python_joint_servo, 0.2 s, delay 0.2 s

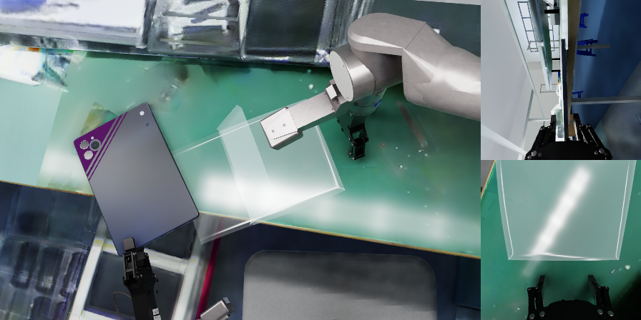R joints 80 18 -108 -81 18 35 58, 395 -11 14, -4 10 -99, 92 38 0, 70. L joints 56 5 -3 -91 71 8 56, 190 348 5, 96 29 0, 0 -1 -100, 29. Camera 147 3 850, 23 19 -96, 5 -98 -18
right.servo_j([1.404, 0.311, -1.882, -1.420, 0.322, 0.619, 1.009])
right.gripper.move(0.070)
left.servo_j([0.977, 0.087, -0.052, -1.584, 1.246, 0.132, 0.973])
left.gripper.move(0.029)

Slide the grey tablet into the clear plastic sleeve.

left.servo_j([0.985, 0.337, -0.078, -1.480, 1.244, -0.079, 1.056])
left.gripper.move(0.030)
